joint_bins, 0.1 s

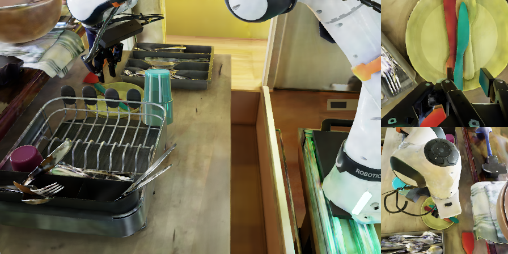R joints -7 45 -21 -74 16 118 4, 695 -271 93, 0 0 -100, 56 83 0, 36. Camera 339 601 636, 9 -77 -63, -99 -11 0

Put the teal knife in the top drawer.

127 133 129 130 129 130 129 110
